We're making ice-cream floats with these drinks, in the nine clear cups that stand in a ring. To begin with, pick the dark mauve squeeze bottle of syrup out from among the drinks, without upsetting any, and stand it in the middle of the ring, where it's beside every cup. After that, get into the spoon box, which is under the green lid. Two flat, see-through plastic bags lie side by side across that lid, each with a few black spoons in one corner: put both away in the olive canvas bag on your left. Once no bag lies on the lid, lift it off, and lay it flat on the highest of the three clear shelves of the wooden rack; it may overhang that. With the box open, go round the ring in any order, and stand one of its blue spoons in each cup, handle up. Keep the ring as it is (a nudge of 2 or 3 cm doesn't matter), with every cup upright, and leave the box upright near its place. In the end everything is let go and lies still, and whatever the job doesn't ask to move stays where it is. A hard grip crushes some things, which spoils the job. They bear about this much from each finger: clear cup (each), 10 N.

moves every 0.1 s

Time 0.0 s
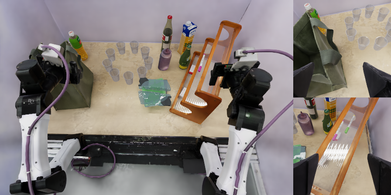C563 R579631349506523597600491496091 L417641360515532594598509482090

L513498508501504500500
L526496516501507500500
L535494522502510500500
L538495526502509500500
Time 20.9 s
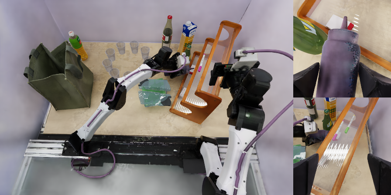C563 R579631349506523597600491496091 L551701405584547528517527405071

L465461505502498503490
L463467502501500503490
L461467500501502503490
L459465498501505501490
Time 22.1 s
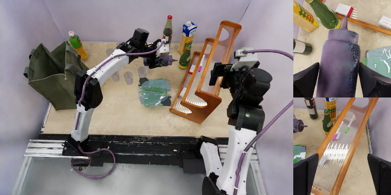C563 R579631349506523597600491496091 L520675399583552521505530405071

L465503459492508508490
L465501457493509507490
L468501457493509506490
L468502454492509506490
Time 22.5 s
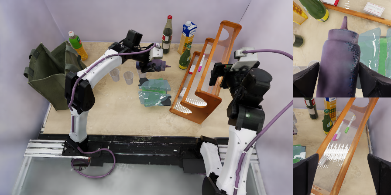C563 R579631349506523597600491496091 L510675390580558514498526404071

L468502453491509505490
L469506454491509505490
L467509452490509505490
L467510450489509505490
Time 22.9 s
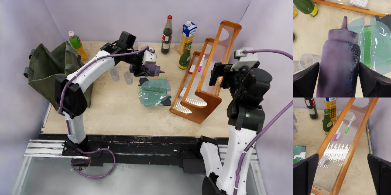C563 R579631349506523597600491496091 L502673381578562508491524403071

L469511452489508505490
L468511450489508504490
L468511448488508504490
L470512450488508503490
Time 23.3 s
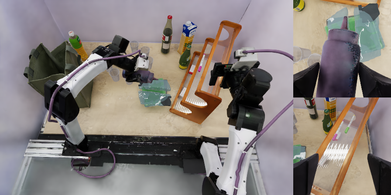C563 R579631349506523597600491496091 L493674371576565502486520403071

L469512448487507503490
L469514447487507503490
L470515448486507503490
L470516446486507503490
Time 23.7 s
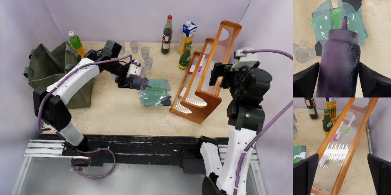C563 R579631349506523597600491496091 L485674362574567497481517403071

L470517445485507502490
L472519446485506502490
L471522445484506501490
L472524445484506500490
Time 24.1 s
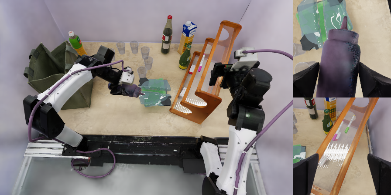C563 R579631349506523597600491496091 L476677352572569493477514404071

L474525447484506500490
L476532449484506499490
L479537452484507498490
L483536457484506498490
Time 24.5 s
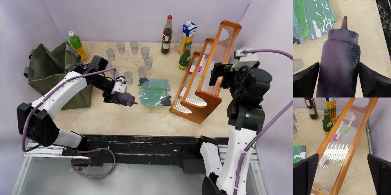C563 R579631349506523597600491496091 L469684344572569487474510404071

L488541465485506497490
L494544472486506496490
L497539475487506495490
L499541479487505496490
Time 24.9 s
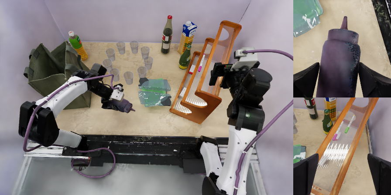C563 R579631349506523597600491496091 L466694340571568483469508405071

L501540483488504496490
L502538482487502496490
L501536480487501497490
L501530480487501497490
